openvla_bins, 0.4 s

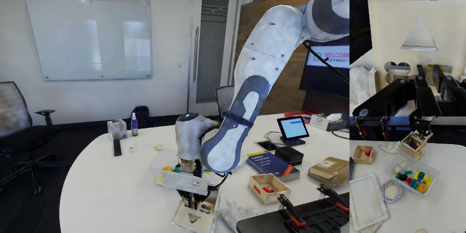R 68 322 658, 9 94 33, -92 -5 39, 18. Camera 669, 2 -94 -34

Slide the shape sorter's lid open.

124 131 120 128 128 127 51
